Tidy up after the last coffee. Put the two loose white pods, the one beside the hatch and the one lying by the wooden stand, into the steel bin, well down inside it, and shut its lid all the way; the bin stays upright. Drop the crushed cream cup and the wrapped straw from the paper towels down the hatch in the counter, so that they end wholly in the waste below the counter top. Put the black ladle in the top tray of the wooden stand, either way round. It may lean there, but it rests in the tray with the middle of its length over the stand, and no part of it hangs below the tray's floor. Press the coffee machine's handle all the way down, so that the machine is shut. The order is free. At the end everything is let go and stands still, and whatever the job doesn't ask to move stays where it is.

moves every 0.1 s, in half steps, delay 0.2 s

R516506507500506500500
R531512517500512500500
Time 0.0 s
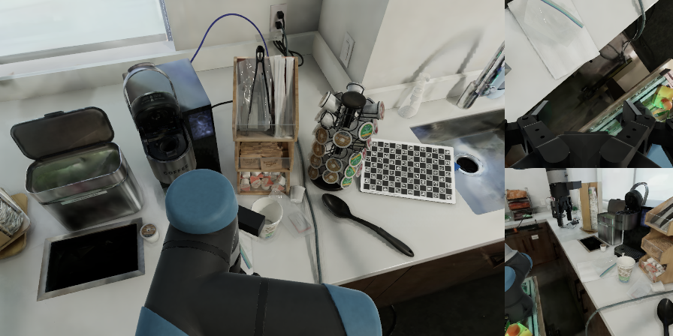C553 R485649295500600500590500457085

R560526532500524500495
R576534540500530500495
R600546552498540500491
R612550560498546500500
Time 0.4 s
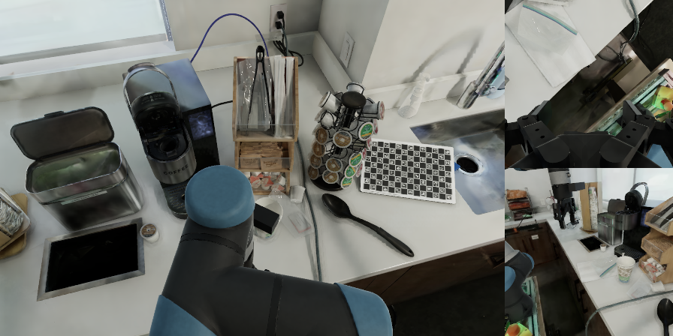C553 R491651299500600500586500449082

R623556566498552500492
R625556564498554500500
R624556562498554500492
R624556562498554500500
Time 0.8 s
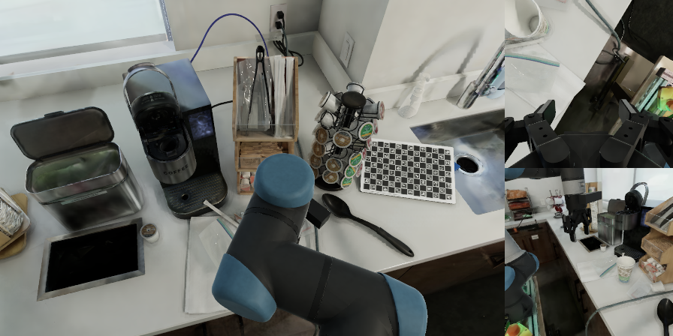C553 R512659310500600501568500426074

R623556564500554500492
R625556566500554500495
R625554566500554500491
R625554566498554500495
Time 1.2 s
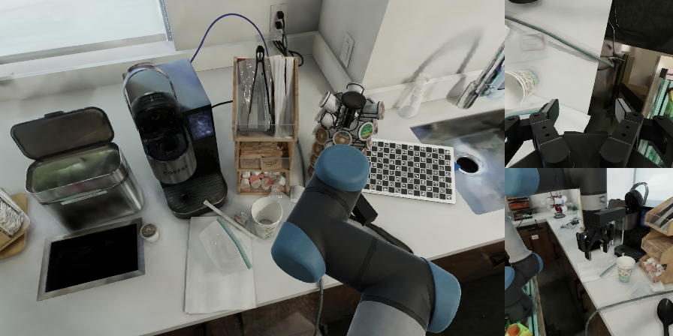C553 R534669322500600500539500408066

R625554564498554500492
R625554564498554500500
R623556564500552500492
R621560564500552500495
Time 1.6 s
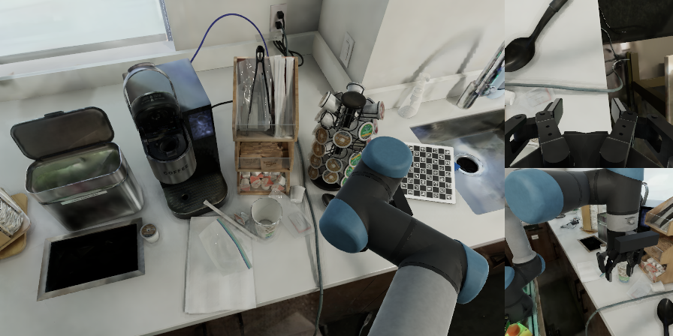C553 R556678334500600500507500400057

R610570558500550502493
R598578552500550502500
R579584543500544500500
R568586539498542500500
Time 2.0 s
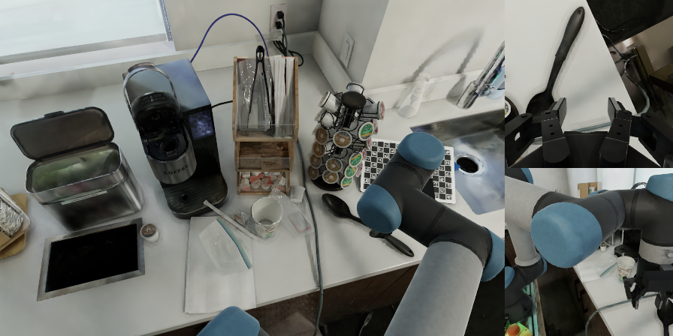C553 R577689345500600501475501403049

R554588531498538500500
R548590528498538502500
R534578520500530500500
R525566516500524500500
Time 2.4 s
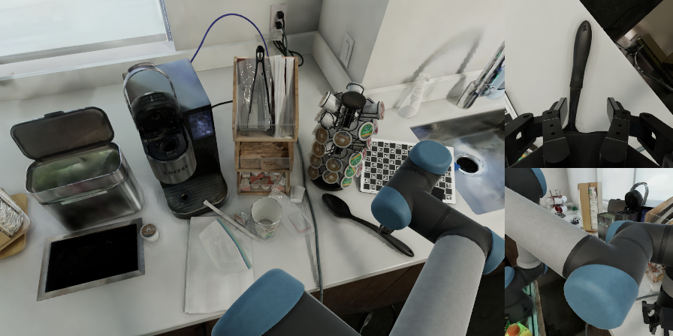C553 R589704352500600500451500413048

R513538506500512500500
R506522501498506502500
R499506496
R499506496
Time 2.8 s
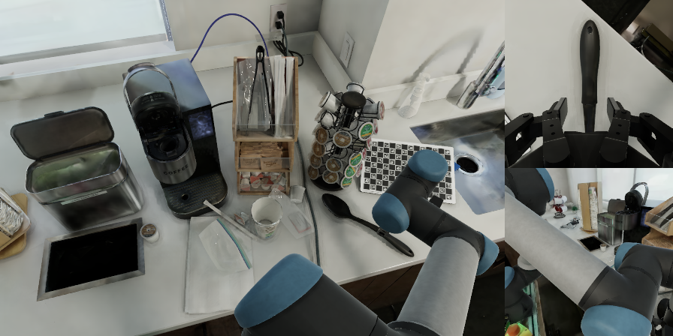C553 R593713355501600501440501420048

R499506496
R500506498
R498504498
hold
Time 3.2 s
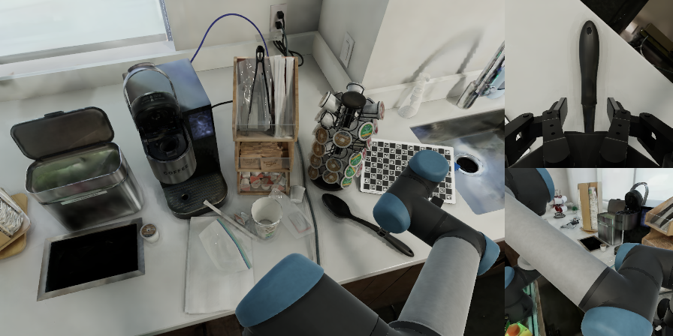C553 R593713355500600500440500420048

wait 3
R502508498
R501514496
R501520496
R501520496
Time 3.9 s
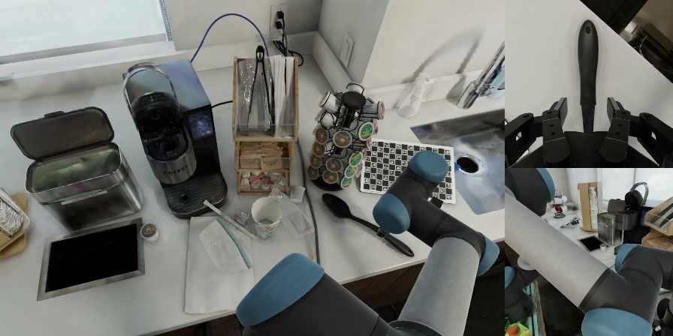C553 R593714355500600500439500420048

R502522498
R502522498
R500524500
R500524500
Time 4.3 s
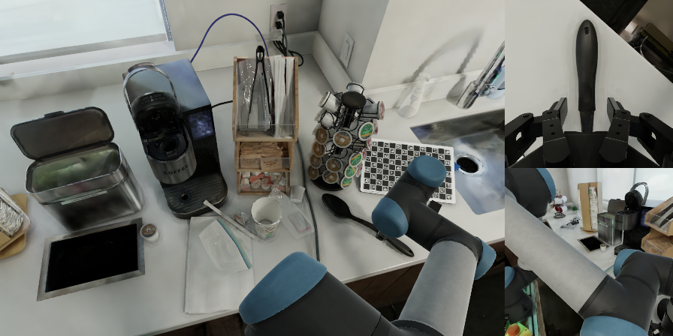C553 R594717354500600500439500420048

R500522500
R500518500
R500510500500500498460
R500506500500500498460
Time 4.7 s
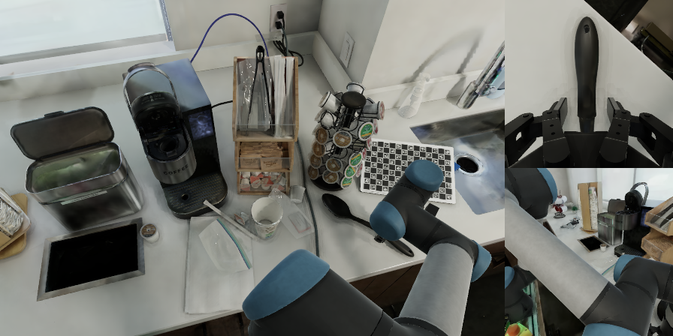C553 R594721354500600500439500420048

R500502500500500500460
R498502500500500500467
R498502500500500500476
R500502500500500500476
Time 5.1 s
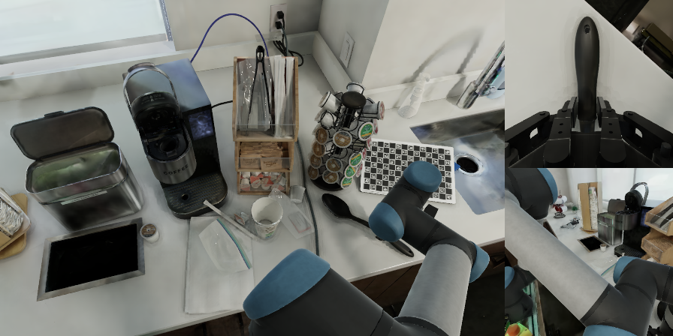C553 R594722354500600500439500421023

R500500500500500500476
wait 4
R500478500
R500456500
R500416500
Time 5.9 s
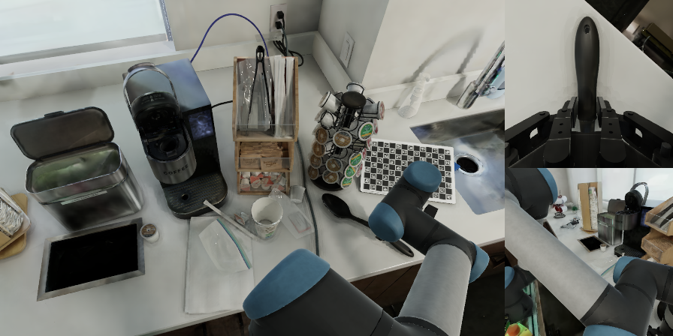C553 R594722354501600500439500421023

R500392500
R490364500504504499490
R481354497506508501490
R462348492513514502490
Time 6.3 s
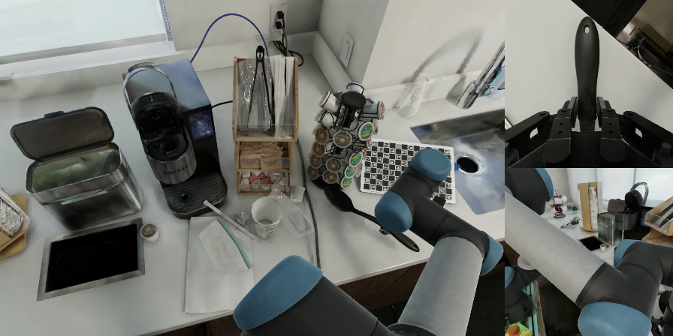C553 R593709354500600499439499421023

R451352488515518504490
R438358482517524505490
R434362481517526505490
R426364482519528505490
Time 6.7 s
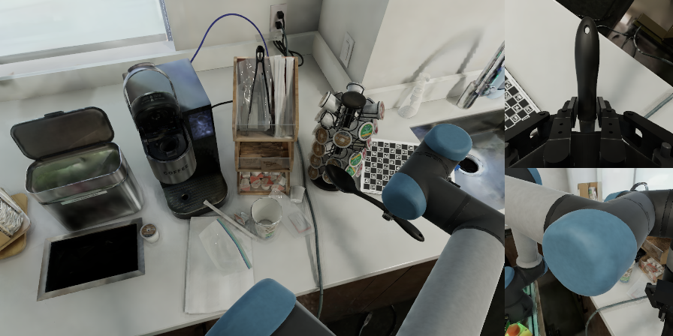C553 R586684352498600506432503427023

R422364485519528505490
R414370497521528506490
R410374508521528506490
R403384527521530506490
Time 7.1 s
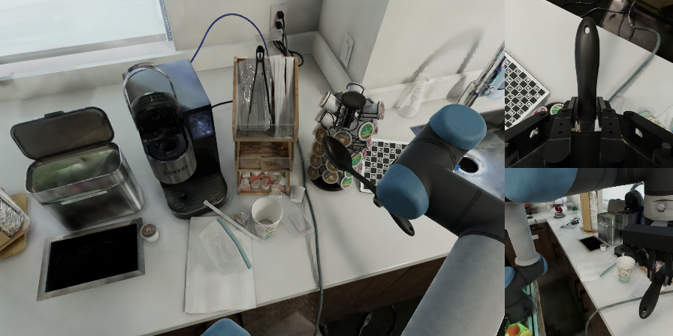C553 R573661349495598517420506440023

R399390536521530506490
R392404553521530506490
R391410562521528506490
R389422576519528507490
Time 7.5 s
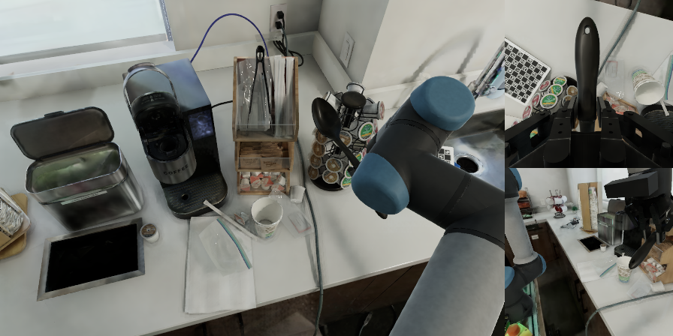C553 R558645353495596528411509455023

R392428580519526507490
R393438588519526507490
R396442591519526507490
R409454605517526507490
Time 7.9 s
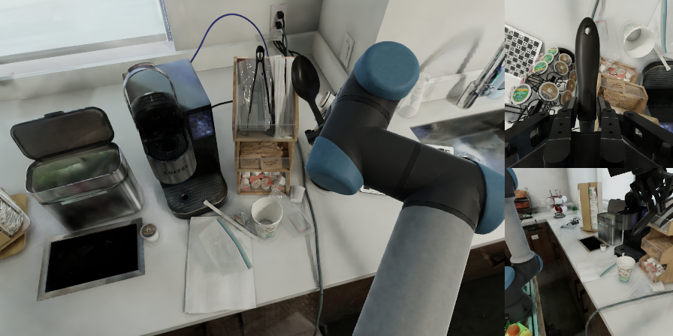C553 R537630367497591541404508474023

R419462618517524507490
R444480632516520507490
R457490637514518508490
R479500627510514508490
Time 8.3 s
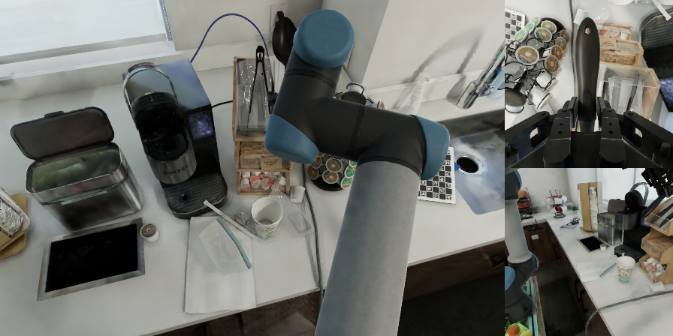C553 R521623387500586551401506491023

R485504614509512507490
R494504584507508505490
R493502566507506503490
R498500533
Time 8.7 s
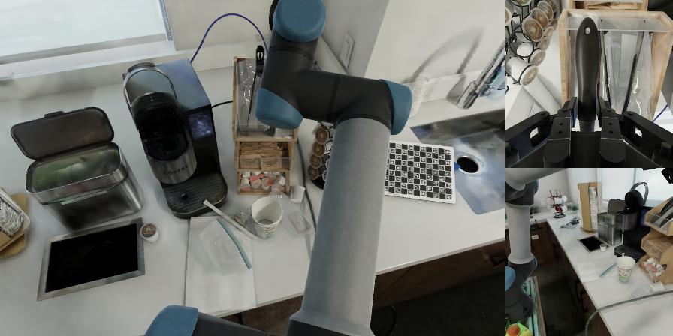C553 R517623407501583555400501499023

R496498515
R498496500
R498492500
R500492500
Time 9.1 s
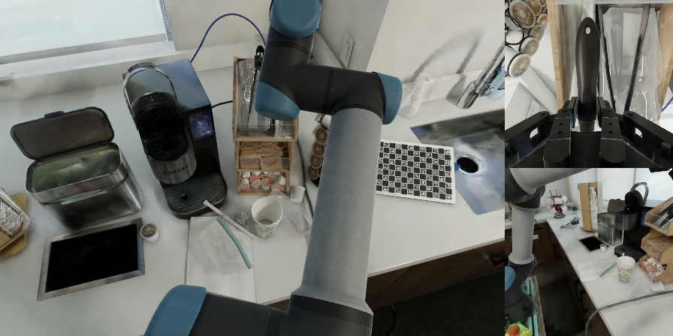C553 R516625415501582557400500502023

R500494500
hold
hold
R502516498500498500490
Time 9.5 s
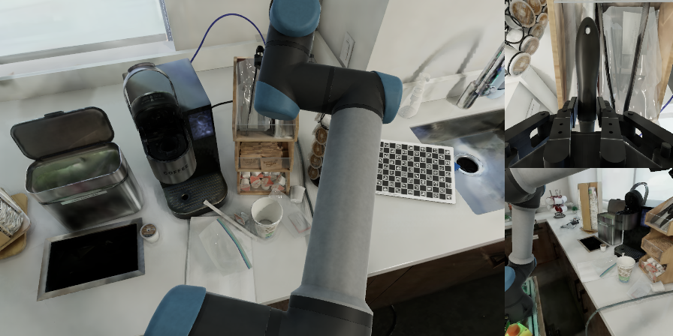C553 R516624415501582558400500502023

R502534498
R502542498498496500490
R504534497
R503524495
R503524495
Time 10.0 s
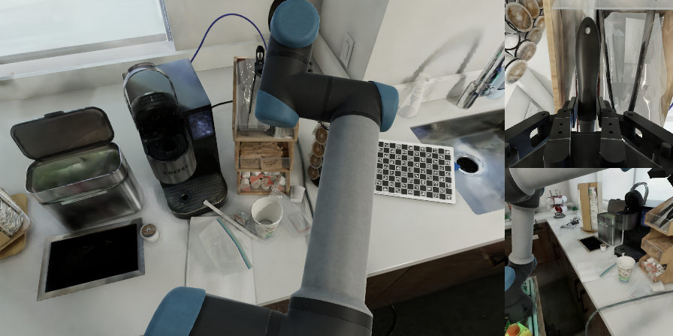C553 R516629415500582557400500500023

R503510495
R504502497
R502496498502500500514
R502496498502500500510
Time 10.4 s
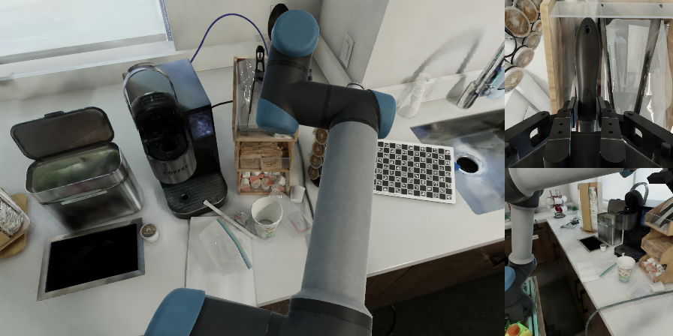C553 R516634415500582557400500500023

R501496496500500500510
R501494496
R502496498
hold
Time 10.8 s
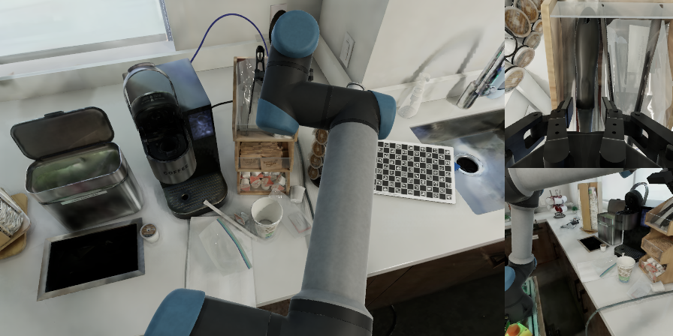C553 R516633414500582557400500500034

hold
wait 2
R500482486
R499462474
R492432453502498500500
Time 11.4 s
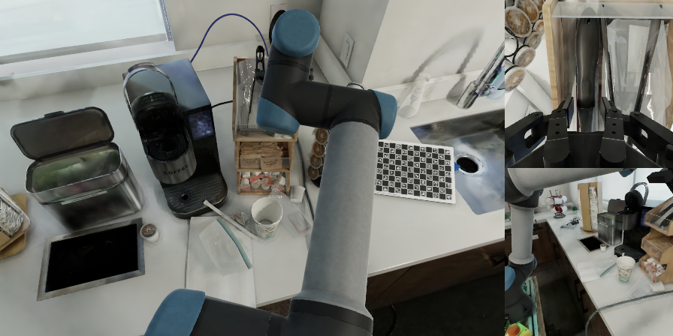C553 R516633414500582557400500500033

R486414444
R441414453504492501494
R401426470504486501494
R364442489504482501489
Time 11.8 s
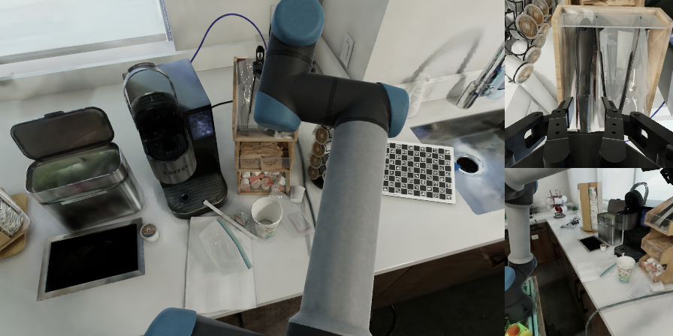C553 R514621406499582558400500498033

R359448496504482499494
R354456503504482501489
R355464507504482501495
R354472511502482502490
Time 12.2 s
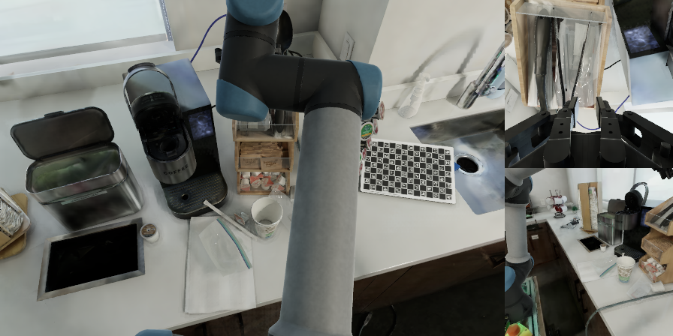C553 R492610403493580560401500488022

R352478515502482500495
R352486522502482500489
R350492526504482501494
R351498530504482501490
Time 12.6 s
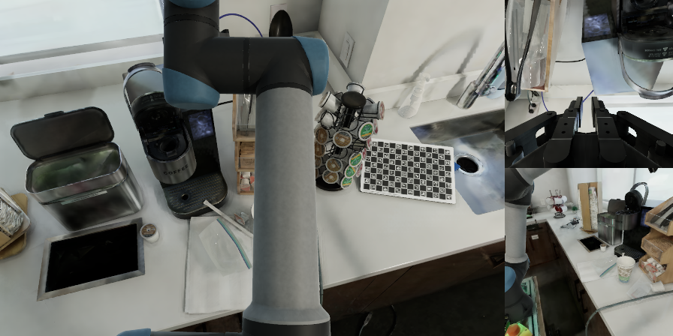C553 R466603405486578561403500477012

R351502532502482502495
R376526558500486500494
R400550580500490500500
R439572584
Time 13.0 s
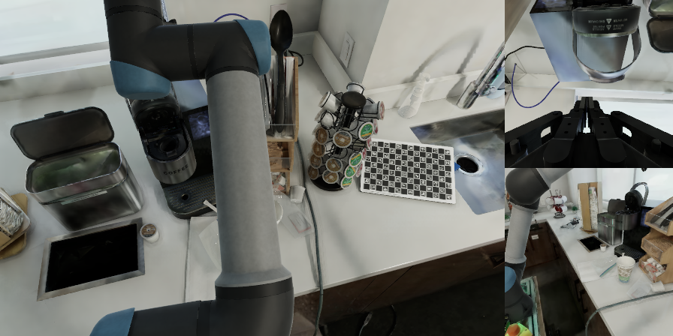C553 R440601410478576561406500466002

R459576570
R480574546
R485566531
R490544514
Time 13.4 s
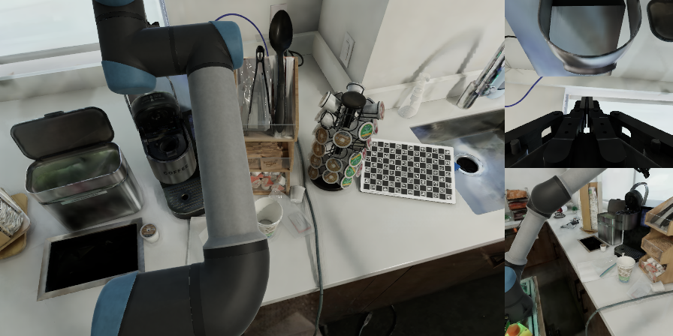C553 R430611422476576561407500463001

R493522505
R494506501
R496508501
R496504501
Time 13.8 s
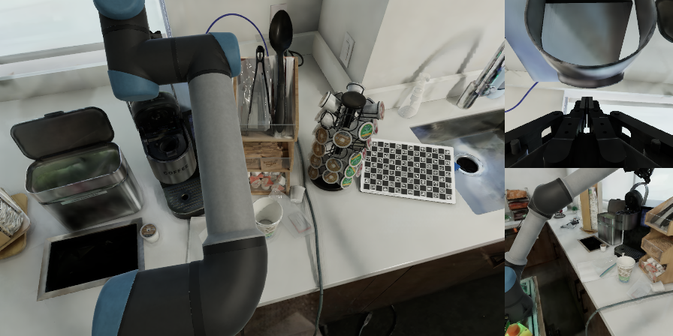C553 R429617425476576560407500463001

R496508501
R496506501
R498506502
hold
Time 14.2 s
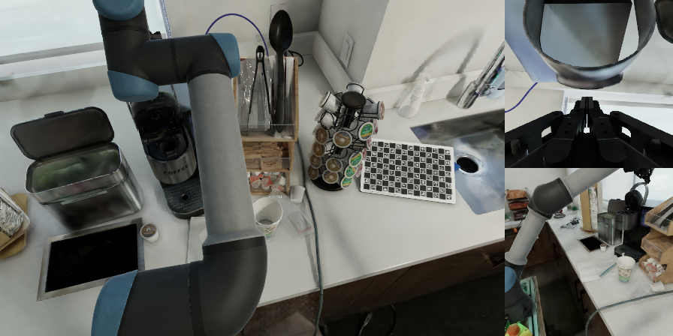C553 R428617425476576560407500463001

R500504502
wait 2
R505504485
R511506470498502498499
R517498456496502499499
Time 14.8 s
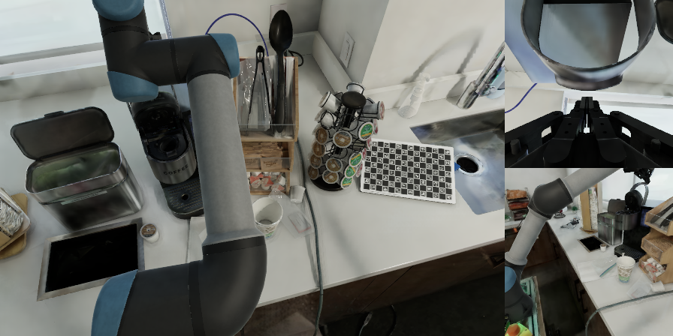C553 R428618425476576560407500463001

R519484458493502497499
R519480456493500497499
R518480454491500495499
R521484448489500496499
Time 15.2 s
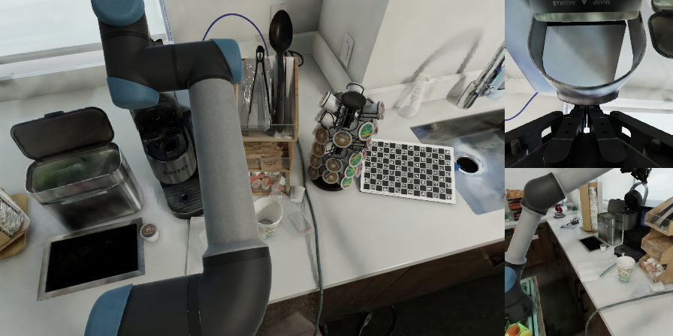C553 R431618419478579557407500464001

R523488443487500494499
R529494432487500494499
R530498428485500495499
R534508417483500495499
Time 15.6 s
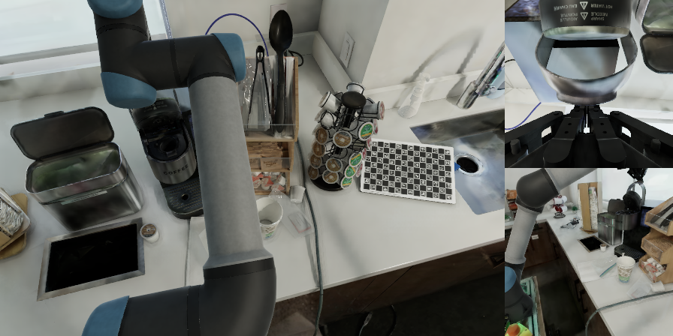C553 R434617410480583552407500464001

R536514415483500493499
R537524408480500491499
R537528410478502490499
R536536413474502488499
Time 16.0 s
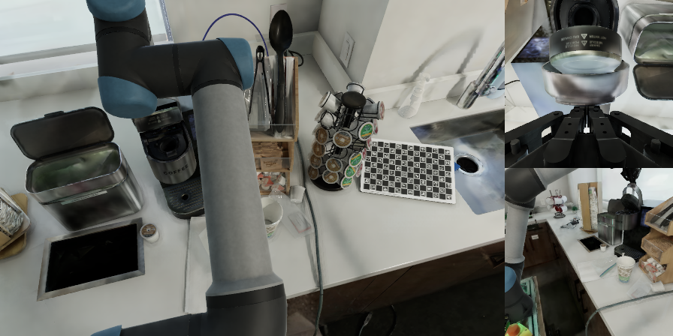C553 R439620396484589542407500464001

R536542417470500489499
R532546425470500489499
R529548434472500489499
R522544450476500490499
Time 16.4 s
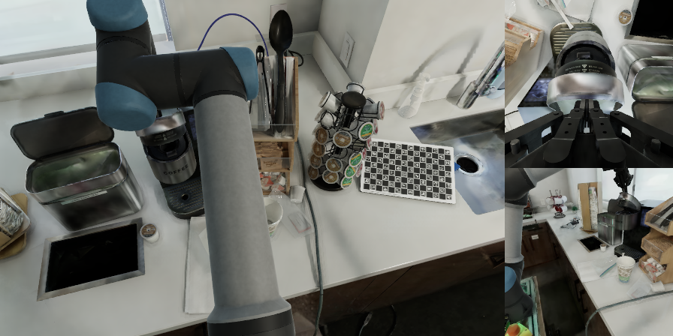C553 R445629381490596525407500464001

R517540458478500492499
R511534470481500493499
R510536476480500491499
R506524487487500494499
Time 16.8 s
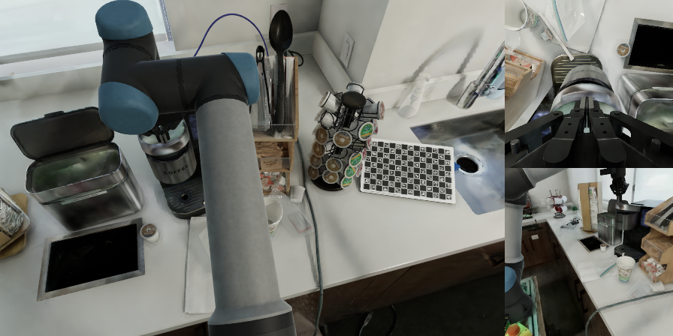C553 R448637372496599510407500464001

R503510493
hold
hold
hold
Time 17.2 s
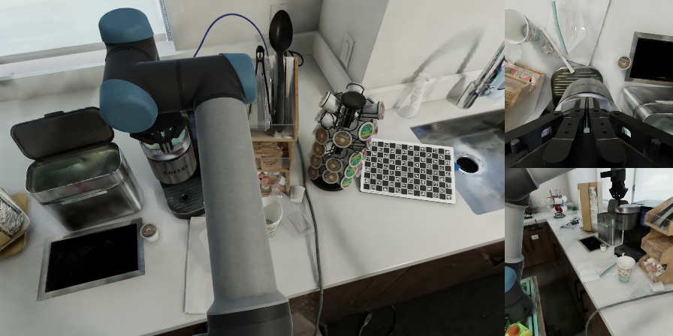C553 R449641370499600503407500464001

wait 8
R500502498
R500504498
R500506498
hold
R500502500
R500502500
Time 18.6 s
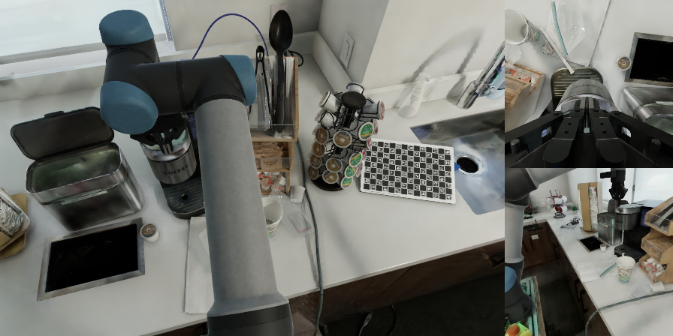C553 R450642370499600502407500464001

R500504500
R500506500
hold
hold
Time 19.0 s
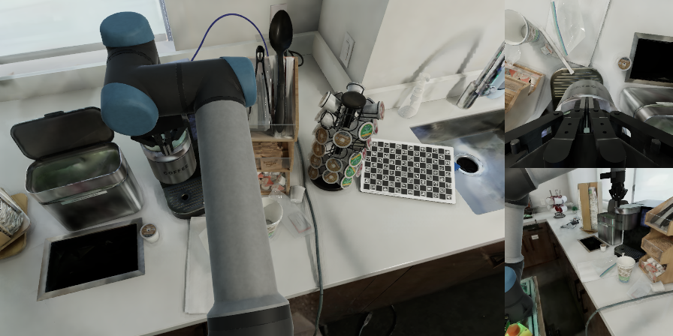C553 R450643370499600502407500464001

R500502500
R500504500
R500506500
R500504500
